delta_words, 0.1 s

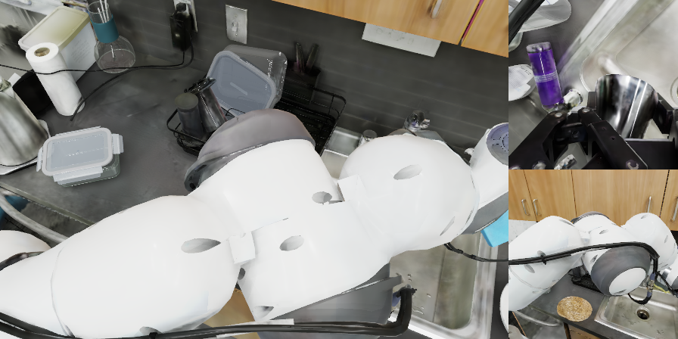R 473 728 425, 35 91 24, -88 41 -25, 56. Camera 1016, 0 82 58, 100 0 0

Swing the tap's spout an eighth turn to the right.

R right 18 down 1 away 12 tipnear 1 ccw 4 close 15
